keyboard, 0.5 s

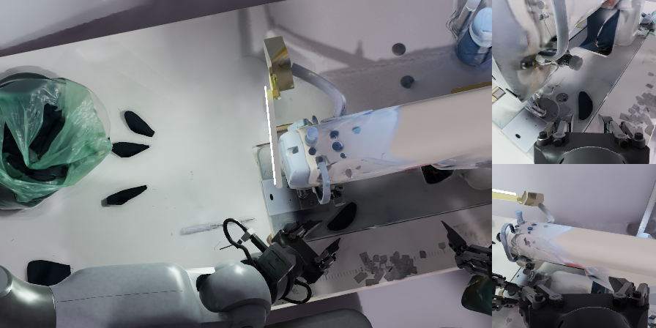R 311 1085 283, -37 58 73, 88 -2 47, 89. L 132 1286 296, 52 68 51, 70 0 -71, 41. Camera 1321, 0 95 31, 100 0 0

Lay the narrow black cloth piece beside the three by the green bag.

L> d14 f5 w6 q2 l1
